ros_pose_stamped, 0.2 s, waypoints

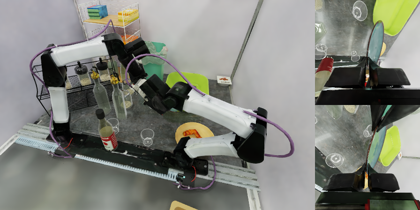R 149 -154 199, 69 37 -63, 72 -43 54, 6. L 214 -71 235, 37 -28 -88, 36 -84 42, 4. Camera -359 -259 682, 72 17 -68, 23 -97 0
right_pose: {position: {x: 0.1493, y: -0.1543, z: 0.1992}, orientation: {x: 0.728, y: 0.531, z: 0.429, w: 0.061}}
right_gripper: {position: 0.0058}
left_pose: {position: {x: 0.2141, y: -0.0712, z: 0.2349}, orientation: {x: 0.946, y: 0.218, z: 0.153, w: 0.185}}
left_gripper: {position: 0.0037}

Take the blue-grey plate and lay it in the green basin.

right_pose: {position: {x: 0.1501, y: -0.1532, z: 0.2012}, orientation: {x: 0.728, y: 0.527, z: 0.435, w: 0.057}}
right_gripper: {position: 0.0000}
left_pose: {position: {x: 0.2143, y: -0.0709, z: 0.2352}, orientation: {x: 0.946, y: 0.216, z: 0.154, w: 0.185}}
left_gripper: {position: 0.0000}
